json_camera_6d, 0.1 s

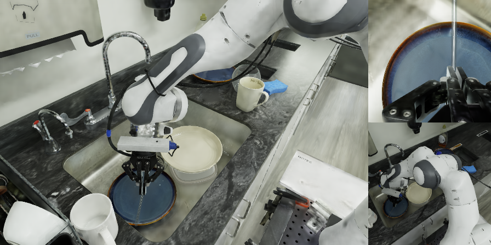R -127 206 718, -6 99 12, -100 -6 -3, 7. Camera 542, 5 -77 -64
{"arm": {"position": [-0.127, 0.206, 0.718], "rotation": [0.023, 0.119, -0.993, -0.998, -0.058, -0.030], "gripper": 0.007}}

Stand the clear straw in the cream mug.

{"arm": {"position": [-0.120, 0.196, 0.702], "rotation": [-0.001, 0.093, -0.996, -0.999, -0.055, -0.004], "gripper": 0.000}}
